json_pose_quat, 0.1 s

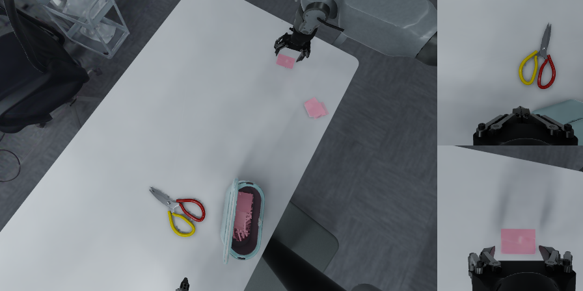R 539 -598 36, 5 -13 -99, -93 -36 0, 79. L 357 163 178, 15 -23 -96, 31 -91 27, 0. Camera 436 -37 762, 12 -18 -98, -77 -63 2
{"right": {"position": [0.539, -0.598, 0.036], "rotation": [0.039, 0.823, -0.564, 0.058], "gripper": 0.079}, "left": {"position": [0.357, 0.163, 0.178], "rotation": [0.127, 0.977, 0.164, 0.054], "gripper": 0.000}}

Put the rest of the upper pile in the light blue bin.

{"right": {"position": [0.542, -0.600, 0.032], "rotation": [0.037, 0.816, -0.574, 0.054], "gripper": 0.080}}
